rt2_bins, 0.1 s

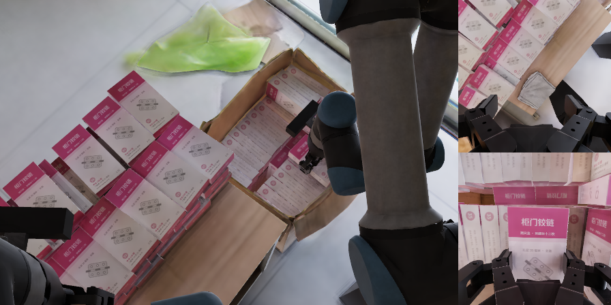R 353 -318 248, 0 0 -100, 12 -99 0, 54. L 324 251 820, -3 1 -100, -67 -74 1, 85. Camera 157 132 1462, 27 -23 -94, -65 -76 0

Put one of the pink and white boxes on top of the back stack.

0 128 128 146 128 128 128 211 128 128 128 128 128 128 0
